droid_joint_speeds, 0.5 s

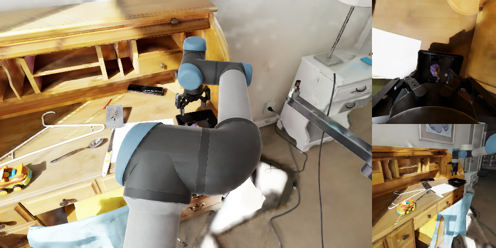R joints -214 -30 39 -99 -90 -32, 782 -370 113, 0 0 -100, -4 -100 0, 85. Camera 126 -7 759, 64 -32 -70, -44 -90 1

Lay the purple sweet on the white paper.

[0.00, 0.00, 0.00, 0.00, 0.00, 0.00, 0.00]
